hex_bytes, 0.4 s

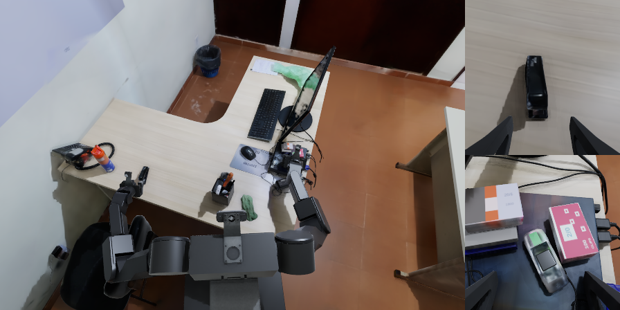R 338 1273 791, 19 67 72, 97 0 -26, 79. L -504 1246 637, 11 58 81, 99 -2 -13, 52. Camera 1321, 0 84 54, 100 1 0

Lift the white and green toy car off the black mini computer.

7FC7FC8048008008003449028017227F78047F9775
